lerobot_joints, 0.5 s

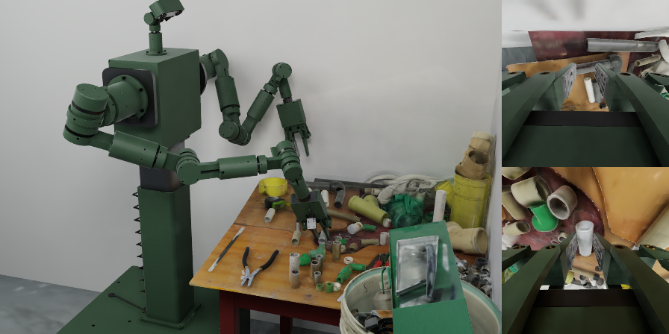R joints 156 -118 78 24 24 -68 -72, 586 -2 11, 16 54 -83, -97 -6 -23, 25. L joints -117 -120 86 -132 42 132 -61, 395 433 138, 31 -2 -95, 95 0 31, 31. Camera 951 -1675 871, -32 88 -34, 94 35 0
{"right_j1.pos": 155.5, "right_j2.pos": -117.7, "right_j3.pos": 78.3, "right_j4.pos": 24.4, "right_j5.pos": 24.3, "right_j6.pos": -68.4, "right_j7.pos": -71.6, "right_grip.pos": 30, "left_j1.pos": -117.4, "left_j2.pos": -119.9, "left_j3.pos": 86.3, "left_j4.pos": -131.6, "left_j5.pos": 41.5, "left_j6.pos": 132.4, "left_j7.pos": -60.5, "left_grip.pos": 37}

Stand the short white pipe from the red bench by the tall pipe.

{"right_j1.pos": 156.4, "right_j2.pos": -117.6, "right_j3.pos": 76.9, "right_j4.pos": 35.6, "right_j5.pos": 23.1, "right_j6.pos": -79.2, "right_j7.pos": -67.2, "right_grip.pos": 19, "left_j1.pos": -109.2, "left_j2.pos": -120.2, "left_j3.pos": 99.6, "left_j4.pos": -130.6, "left_j5.pos": 36.0, "left_j6.pos": 128.0, "left_j7.pos": -58.1, "left_grip.pos": 39}
